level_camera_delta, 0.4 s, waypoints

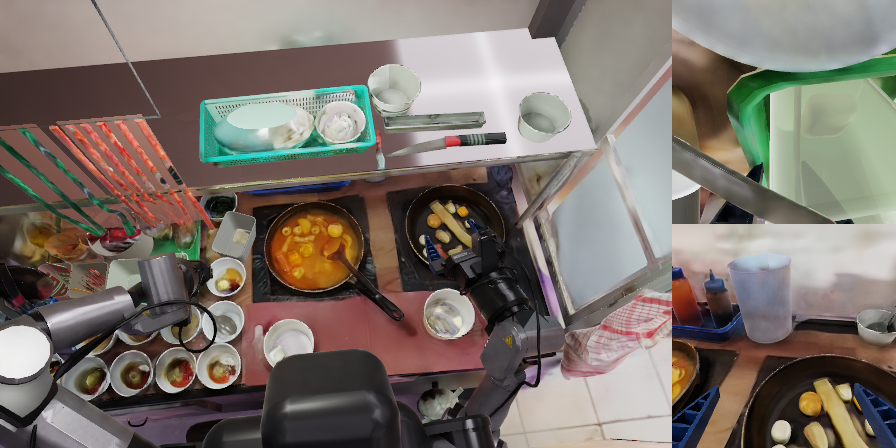R 229 941 408, -35 31 88, 93 5 36, 101. L -368 1040 371, -16 88 45, -99 -13 -9, 27. Camera 1089, -2 91 41, 100 2 0

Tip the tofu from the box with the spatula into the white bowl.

L500503497498500500477
